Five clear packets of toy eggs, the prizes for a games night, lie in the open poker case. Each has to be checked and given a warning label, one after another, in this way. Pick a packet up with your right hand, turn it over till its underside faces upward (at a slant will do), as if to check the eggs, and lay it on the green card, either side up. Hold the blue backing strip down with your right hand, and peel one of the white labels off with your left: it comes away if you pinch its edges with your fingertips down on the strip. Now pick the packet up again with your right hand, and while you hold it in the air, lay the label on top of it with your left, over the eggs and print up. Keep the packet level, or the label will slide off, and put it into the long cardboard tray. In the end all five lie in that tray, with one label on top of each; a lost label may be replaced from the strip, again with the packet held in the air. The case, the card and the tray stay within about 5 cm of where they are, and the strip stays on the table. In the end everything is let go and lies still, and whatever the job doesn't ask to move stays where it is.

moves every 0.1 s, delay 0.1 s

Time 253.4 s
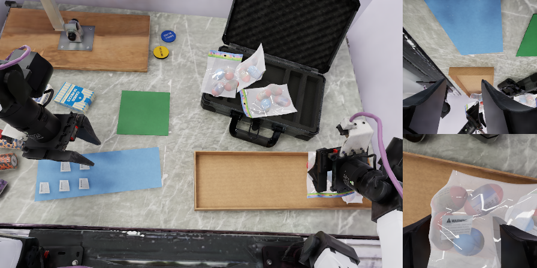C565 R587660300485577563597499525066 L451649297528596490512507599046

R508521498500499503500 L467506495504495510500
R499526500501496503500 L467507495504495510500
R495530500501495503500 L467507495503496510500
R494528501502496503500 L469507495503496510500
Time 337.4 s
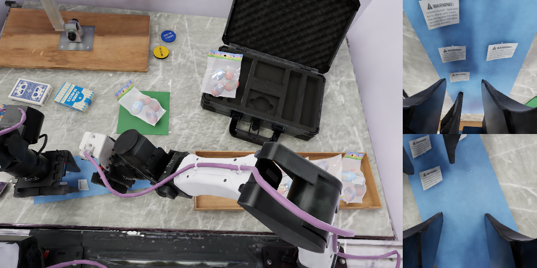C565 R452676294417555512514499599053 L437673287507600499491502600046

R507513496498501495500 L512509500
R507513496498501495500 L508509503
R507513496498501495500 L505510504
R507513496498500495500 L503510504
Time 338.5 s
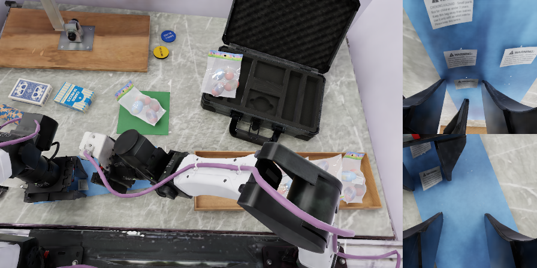C565 R452676294417555512514499599053 L440678285507600497490503599045

R507513496498500495500 L502506500501500500488
R507513496498500495500 L502506498500501500488
R507513496498500495500 L502506497500501500488
R507513496498500495500 L502506496499501500488
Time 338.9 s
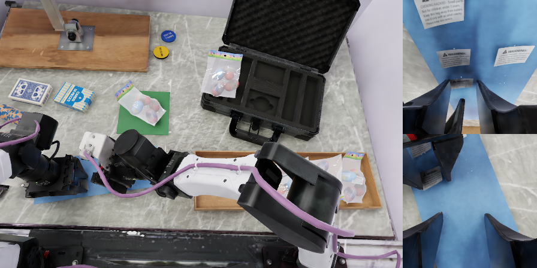C565 R452676294417555512514499599053 L440678286507600500489501599032

R507513496498500495500 L502506495499501500488
R507513496498500495500 L501506496499501500490
R507513496498500495500 L501506497499501500493
R507513496498500495500 L502506497499501500493
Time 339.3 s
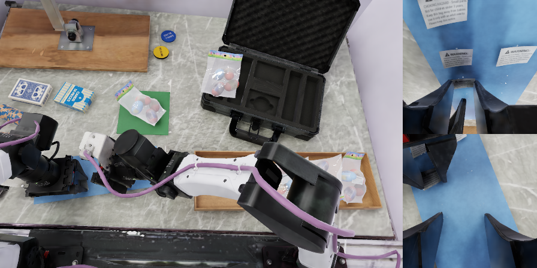C565 R452676294417555512514499599053 L440678286508600499489502599026

R507513496498500495500 L502506497499501500494
R507513496498500495500 L502506497499501500504
R507513496498500495500 L501501497
R507513496498500495500 L501496497
R507513496498500495500 L501492497
R507513496498500495500 L502487499
R507513496498500495500 L502482499
R507513496498500495500 L502477499
R507513496498500495500 L501470499
R507513496498500495500 L501466499
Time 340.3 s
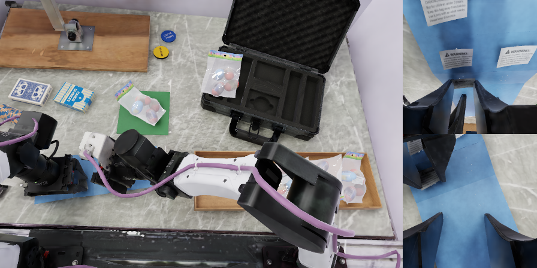C565 R452676294417555512514499599053 L440675286508600499490502599026

R507513496498500495500 L501471501
R507513496498500495500 L501479501
R507513496498500495500 L501487500
R507513496498500495500 L501490501
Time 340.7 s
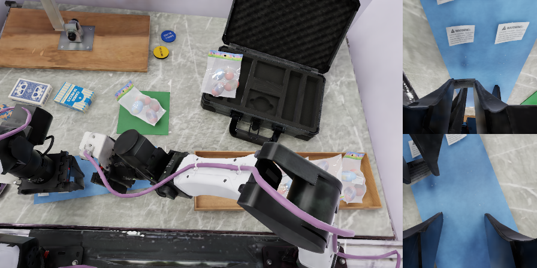C565 R452676294417555512514499599053 L440670285508600498490503599026

R507513496498500495500 L501490504
R507513496498500495500 L501490505
R507513496498500495500 L501491505503501500500
R507513496498500495500 L501493504
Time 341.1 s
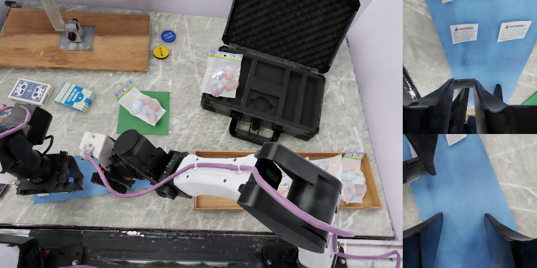C565 R452676294417555512514499599053 L440669285507600497490503599026

R507513496498500495500 L501497501
R507513496498500495500
R507513496498500495500
R507513496498500495500
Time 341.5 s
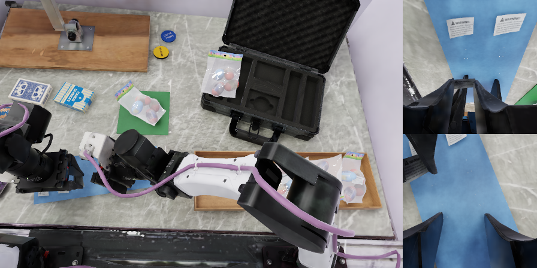C565 R452676294417555512514499599053 L441667285508600499491502600026

R507513496498500495500
R503508498499500497500 L499496501501502498500
R499503499500500499500 L499491502501504496500
R494495501501500501500 L498486503501506494500
R489488503501500504500 L497483504502508493500
R486478504502500505500 L497482502502509492500
R483469505503500507500 L498483500501511492500
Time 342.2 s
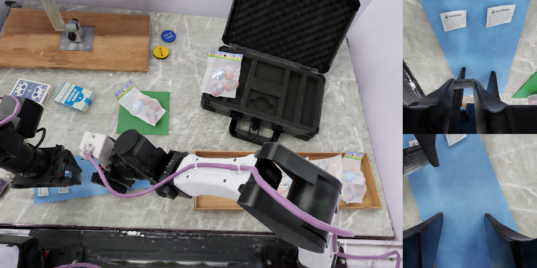C565 R452676294417555512514499599053 L440663287512599500494500600026

R484457507503501506500 L499483499501511492500
R486445508503501506500 L499483499501511491500
R493434516502504505535 L499485499500511491500
R500425523502506505535 L499485498499511491500
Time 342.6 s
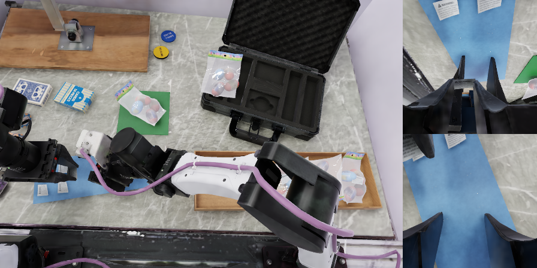C565 R451674295418556512515500599057 L439658288519598502502498600026

R500429522503505506525 L500491498499509494500
R498434520504505508500 L500494497499507495500
R504439525503506506500 L500495497499506495500
R511442530502508504500 L499492499500506494500
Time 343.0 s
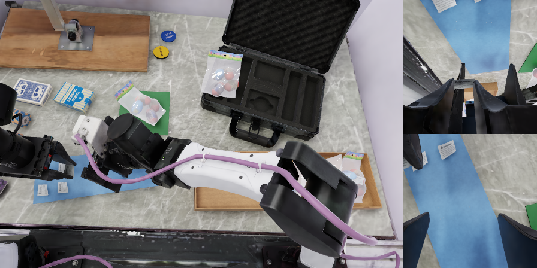C565 R452666298419557515518500598087 L439654288523597500509498600026

R515435538502510503500 L498490502500506494500
R510434534504508506500 L499493501500505495500
R511437534504508506500 L499493500500506495500
R515445534503508505500 L499492499500506494500
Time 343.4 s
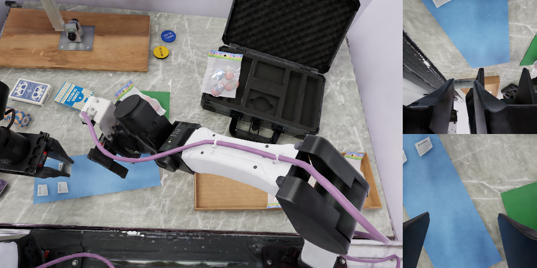C565 R458661307423561520527501596087 L439652288527596500513496599026

R520450539502509503500 L499490501500506493500
R524453544503510503500 L499489502500507493500
R525456546503510503500 L499489501500507493500
R524460543504509503500 L499489500500507493500
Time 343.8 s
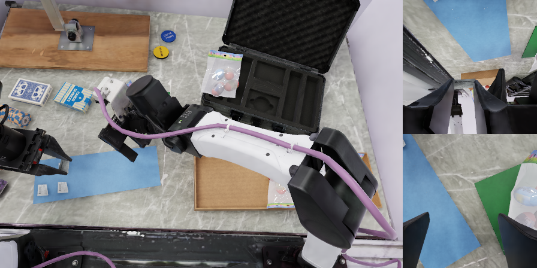C565 R465659317428565526536502593087 L439649289531595499518495598026

R522467541504509503500 L499489500500507493500
R519473540504508503500 L499489499500507492500
R516479537505507502500 L499490500500507493500
R510480530505506502500 L500493499500505493500
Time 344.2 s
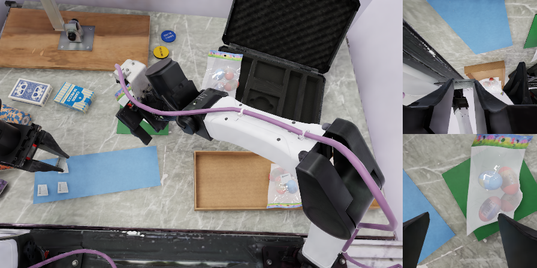C565 R474659327433567532545503589087 L438645290535594498523493597026

R507484526505504502500 L500493499500505494500
R505486522505504502500 L500493499500505494500
R504485522505503502500 L499492501500505494500
R504484523505503503500 L499493501500504494500
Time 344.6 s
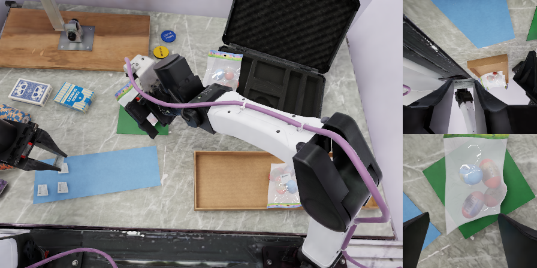C565 R477662332436569534549503587087 L438643290538592497527492596026

R502482522506503503500 L499495500500503494500
R500480520506502504500 L500496500500503495500
R497476517507501504500 L500494501500503495500
R495474515507501505500 L499492502500504494500
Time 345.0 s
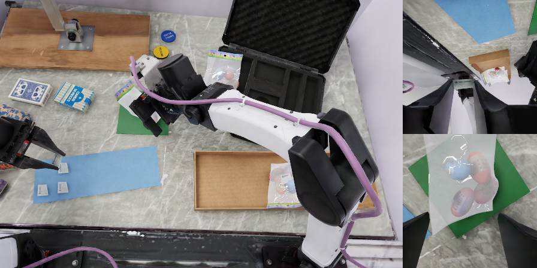C565 R480665334438571535552503585087 L438641290540591496530491595026

R495473515507500505500 L499491502500505493500
R495472515507500505500 L499492501500504493500
R494472514507500505500 L500494500500503494500
R494472514507500505500 L500497499500502496500
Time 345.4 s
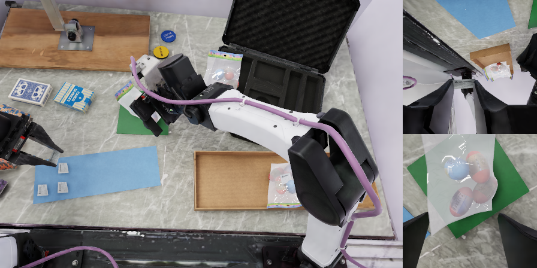C565 R480666334439571535552503585087 L437639291543590495533490594026

R494473513507500505500 L500498499499501496500
R495477511506500504500 L500499500499501497500
R497482507505500503500 L499499501500500497500
R498486503503500502500 L499499501500500497500
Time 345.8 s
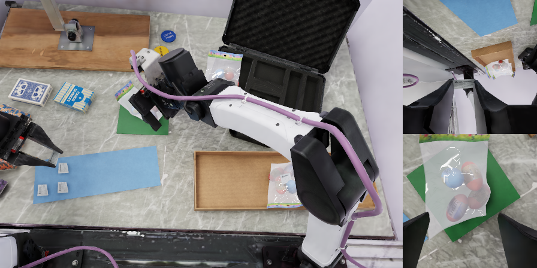C565 R479662337437568538553502585087 L437639290544590494534490593026

R499489501502500502500
R499490501
R499491500
R499495500
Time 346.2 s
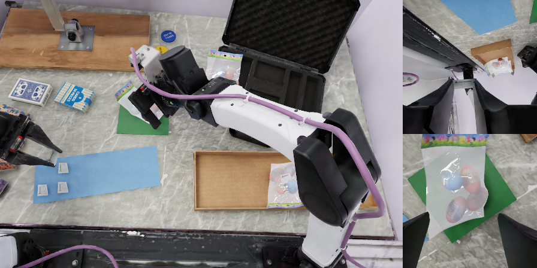C565 R479660338436567539552501585087 L437638290546589494534489593026

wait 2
R500502499
R500502500
R500502500
R500502500
R500502499
R500503499
R500503499
R500503499
R497510501
R494516502500499500500
R490526504
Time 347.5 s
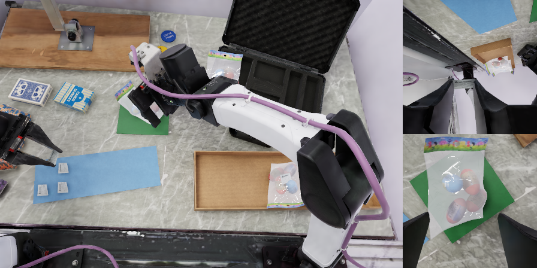C565 R478658338435565540552500585087 L437638290546588494534489593026

R487537506
R487546506498499498500
R487546505498499498500
R487538504
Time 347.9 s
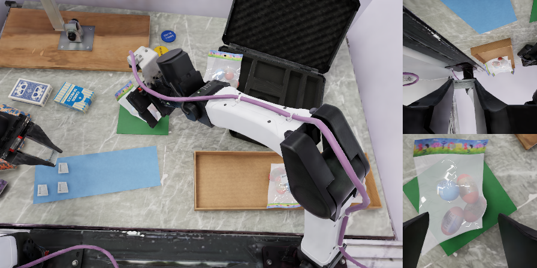C565 R476666340435565540552500585087 L437638290546588494534489593026

R486530504
R488520502
R491515500
R494512497
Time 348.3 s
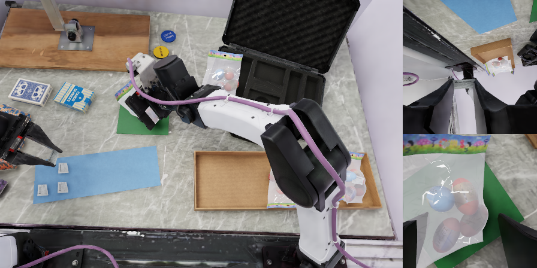C565 R474672342435565540552500585087 L437638290546588494534489593026

R495511497
R496513496
R496513495
R497513495498499498494
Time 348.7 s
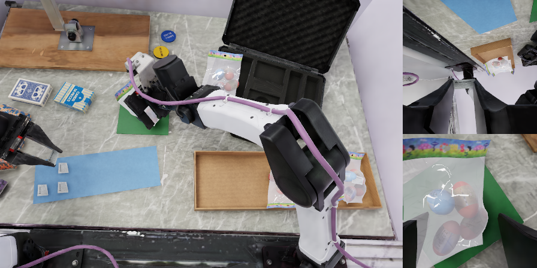C565 R473672343435564540552500585087 L437638290546588494534489593025

R498510496498499498494
R500505498499500499488
R501501500500500500488
R502500500500500500488
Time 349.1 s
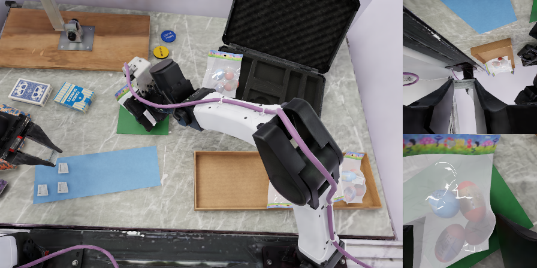C565 R472675342435565539551500586077 L437638290546588494534489593025

R502499500499500500488
R501500499499500500488
R501500499499500500488
R501500499499500500488
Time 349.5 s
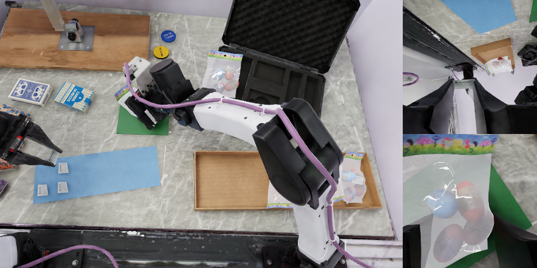C565 R472675342435565539552500586070 L437638290546588494534489593025

R501500499499500500494
R501500499499500500494
R499493501501500501494
R497487503502500503504
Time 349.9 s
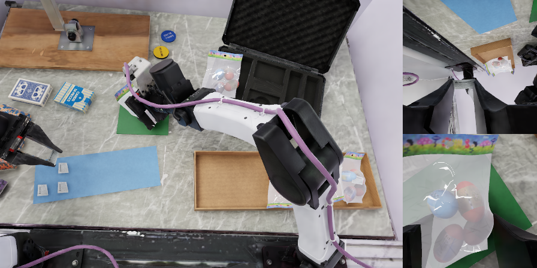C565 R472675342435565539552500586069 L437638290546588494534489593025

R495475505504500505500
R494464506505500506500
R494450505505499506500
R495436503505499506500
R495438502505499506500
R504445489505496505500
R513460475503492503500
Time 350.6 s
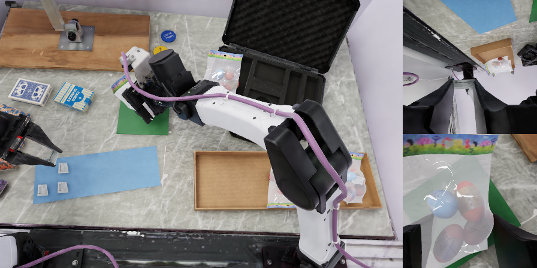C565 R471665343433562541551499586069 L437638290546588494534489593025

R517475471501492501500
R522487463499490499500 L506500502499501500500
R523493460499488498500 L513499504
R522497461500488498500 L515498505
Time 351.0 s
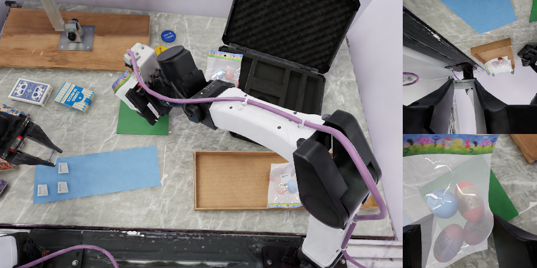C565 R475657336430561537547500588069 L437638290546588494534489593025

R522495459500487498500 L526497509498503500500
R522493458501487499500 L534495514497503499500
R520493461501488499500 L535496515497502499500
R520494458501487499500 L539496517496501499500
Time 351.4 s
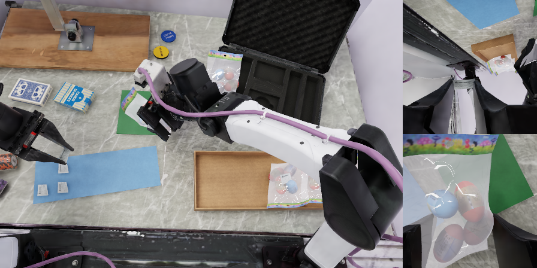C565 R482657325428563530539500592069 L444637292545589490539491592025

R519495457501486499500 L541496518496500498500
R520498457500486499500 L541495519497501498500
R521499455500486498500 L544495520497501497500
R522500455499486498500 L545495520496500497500
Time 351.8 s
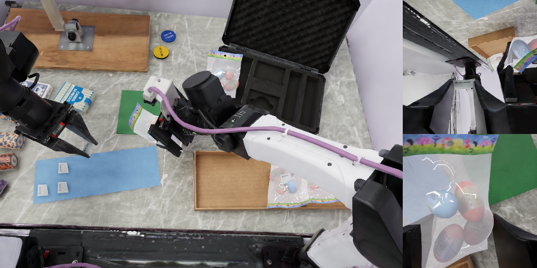C565 R487656315426563523530500595069 L455635295543589484542495590025

R521501457499486498500 L544495518496500497500
R521502458499487498500 L546495518496500497500
R520503460499487498500 L547495517496501497500
R518504463499488498500 L545495516496501497500
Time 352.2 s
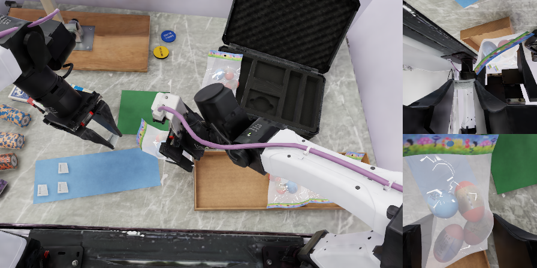C565 R493655305425564516521500598069 L467634300543588480545498589025

R513504471499491498500 L547499512496501497500
R508505480499493498500 L546503508495501498500
R506506486499495498500 L536504504496500498500
R505507488499496498500 L532509502497500497500
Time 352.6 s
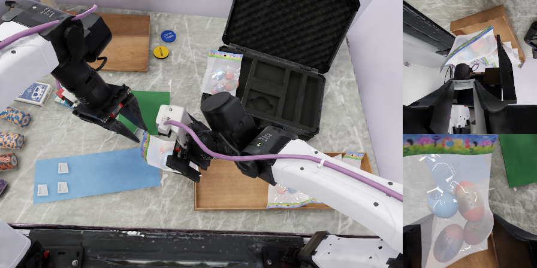C565 R495654300424564512515499599069 L479633303542587476548501588025

R505506489499496499500 L527513499498499497500
R505506489499496499500 L526515497499499497500
R504505490499497499500 L522515495
R502501494 L519517494497500498500
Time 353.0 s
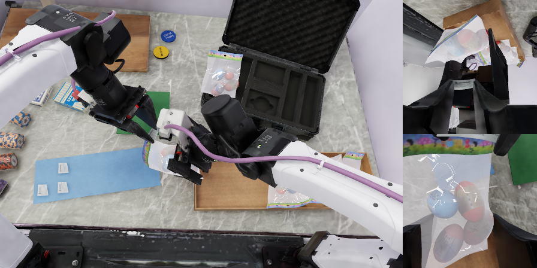C565 R496656298425565510514500599069 L486635303543587476548501588025

R500499497 L516516495498499498500
L516516494
L515516493498500498500
L514514493
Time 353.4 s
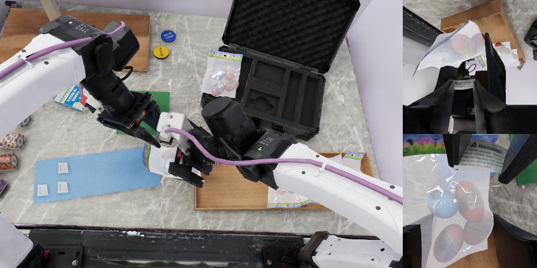C565 R497655297425565509512500599069 L488638303543587476547501588025

L514513494
L514513493
L512510493
L510508494
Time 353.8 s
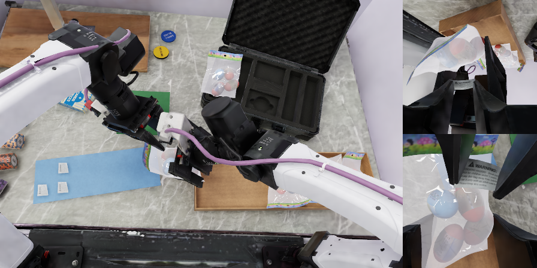C565 R497655297425565509512500599069 L490640302543587476547501588025

L508506494
L507505494
L507505494498501498500
L507505494498501498500
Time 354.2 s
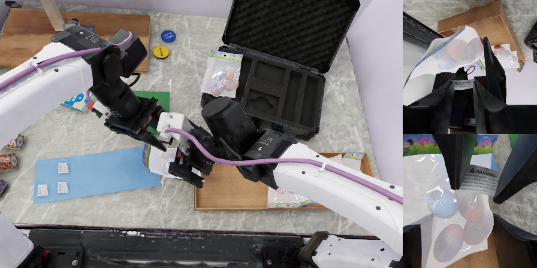C565 R497655297425565509512500599069 L491641302543587476546501589025

L506504494
L504503496
L502501499
hold
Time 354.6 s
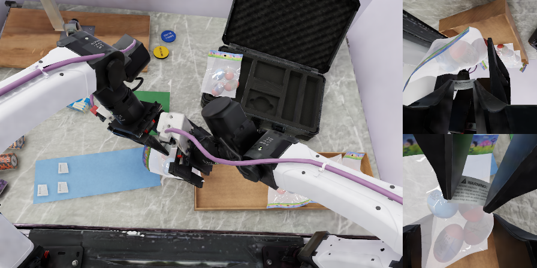C565 R497655297425565509512500599069 L493642300544586475547502588025

hold
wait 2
L503503499
L505505497
L507507496
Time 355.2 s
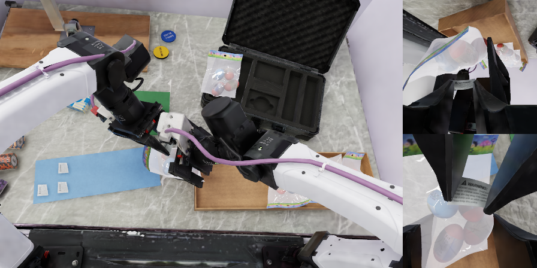C565 R497655297425565509512500599069 L493642300545586475547502588025

L507508495
L507507496
L507506497
L507506496
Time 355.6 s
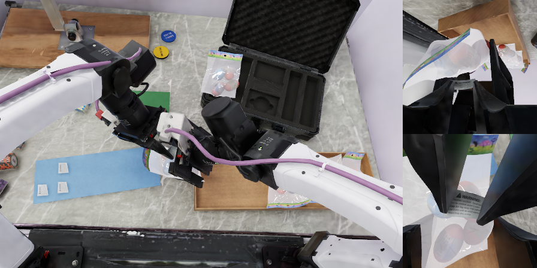C565 R497655297425565509512500599069 L495644299544586474547502588025

L505506497
L503504498
L501502500
hold
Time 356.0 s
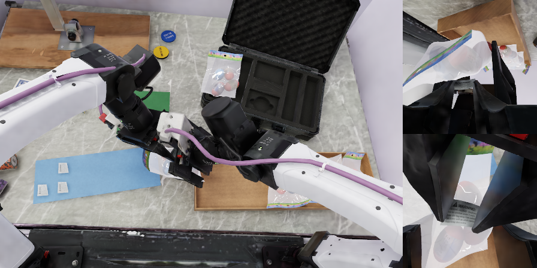C565 R497655297425565509512500599069 L497645298544586474547502588025

hold
hold
L499502499
L499501499
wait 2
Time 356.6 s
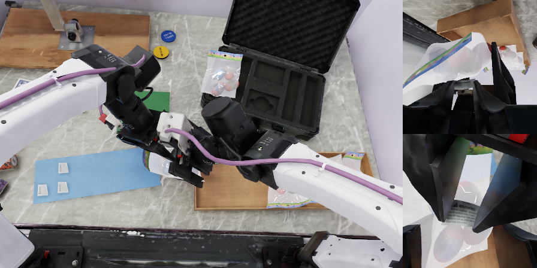C565 R497655297425565509512500599069 L497646298545586474547503588025

hold
L500500500500500500514
L500500500500500500511
L500500500500500500508
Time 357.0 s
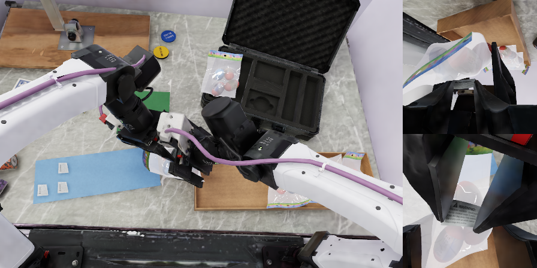C565 R497655297425565509512500599069 L497646298544586474547503588032

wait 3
L495495503
L490491505
L482483510
L475474514
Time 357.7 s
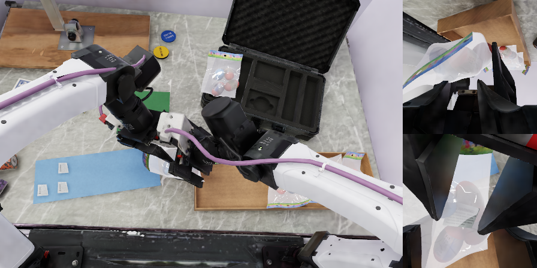C565 R497655297425565509512500599069 L496646298544586473547503588036

L467466518
L463464517501501500500
L471475508
R506500500500505500500 L472483501499502503511
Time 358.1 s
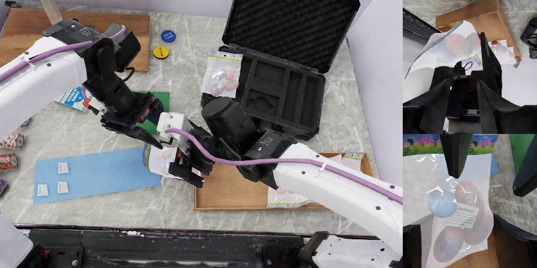C565 R497655297425565509512500599069 L489637304546586477544500590036

R512501499500510500500 L472490498499501504511
R520501499500517500500 L469496497499498506508
R522495502502523502500 L466499497501495506500
R522490505504527503500 L466502493502494507500
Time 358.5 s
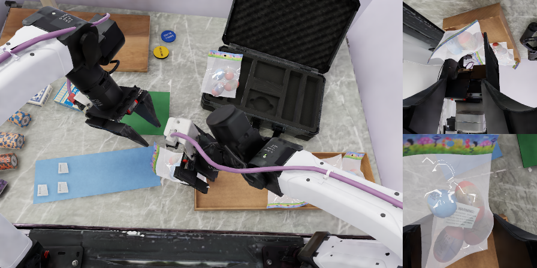C565 R502659295428569513521503598069 L482636305544587476543504590046

R522490506504529503500 L465505489502494508500
R523492506503529502500 L466507492503494508500
R524494507503530502500 L467510495503493508500
R526496507503531502500 L467511497503492508500
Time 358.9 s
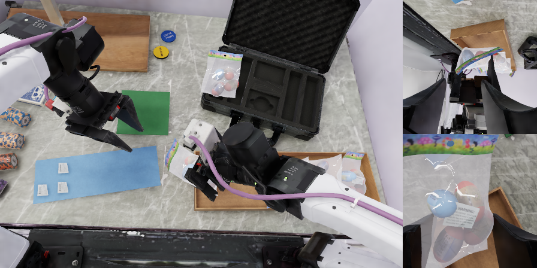C565 R510658294434568532544501590069 L473637301540589479537505593046

R528497505502531501500 L468511497503492508500
R529498505502531501500 L468510498504491509500
R531498505502532500500 L468511498503491509500
R534501503501532499500 L468511498503491509500
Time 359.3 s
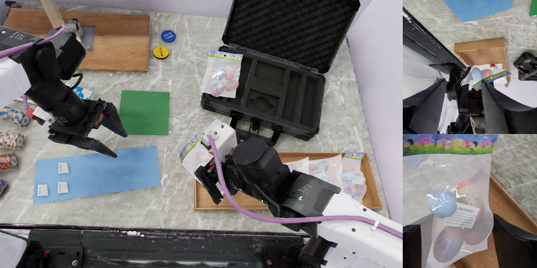C565 R517658294444567549566500575069 L465640299535592483530506595046

R536503502501532498500 L467512498503491509500
R537503502501533498500 L467512497503491509500
R538504502501533498500 L467512497503491509500
R539504502501533497500 L467511497503491509500
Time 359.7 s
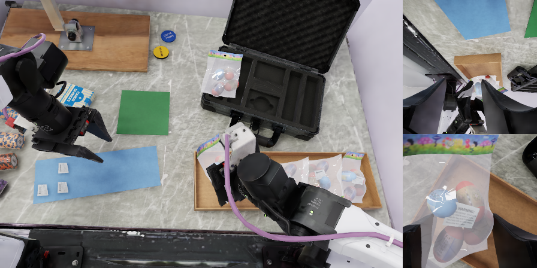C565 R526658294459567562584500555069 L457644297530594487522506597046

R541504502501533497500 L467512497502491509500
R541503501501533497500 L467512496502491509500
R542502500502533497500 L467512496502491509500
R541504500502533496500 L467512496502491509500
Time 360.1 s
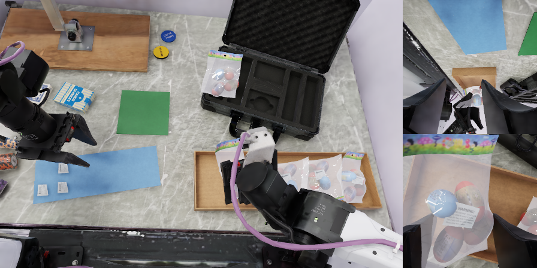C565 R535660294478568570595500530069 L449647295525596491513506599046

R541505500503532496500 L467512496502491510500
R533510502503526496500 L467512495502491510500
R525516502503519496500 L467513495502491510500
R518513502503512496500 L474509497501494508500
